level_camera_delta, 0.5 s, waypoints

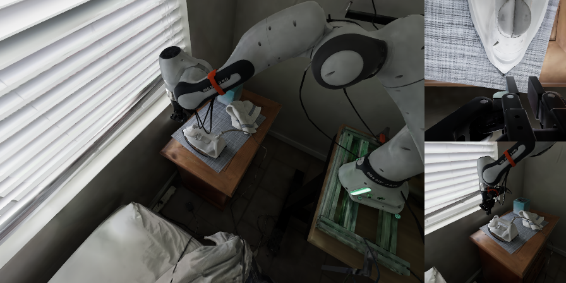R -132 676 528, -1 100 0, -52 0 -86, 16. Camera 818, 0 86 52, 100 0 0

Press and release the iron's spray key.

R540486472500501499484
